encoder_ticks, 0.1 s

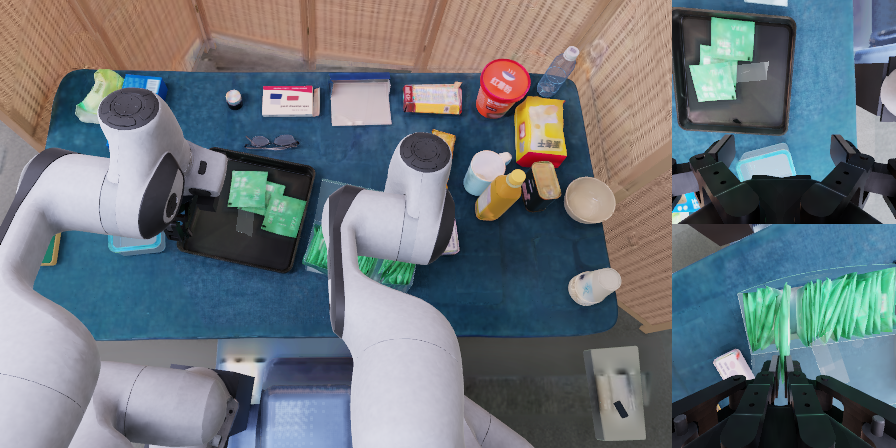R joints -29 -32 48 -152 26 126 148, 369 -134 213, 0 -3 -100, 27 96 -3, 5. L joints 0 -40 -1 -153 1 112 45, 329 250 300, -2 3 -100, -100 2 2, 85. Camera 43 -30 1143, 33 2 -94, 12 -99 2
1715,1683,2590,319,2348,3479,3735,5,2053,1593,2037,311,2059,3319,2561,85

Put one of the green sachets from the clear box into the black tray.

1723,1664,2579,325,2348,3443,3718,0,2053,1593,2037,311,2059,3319,2561,85
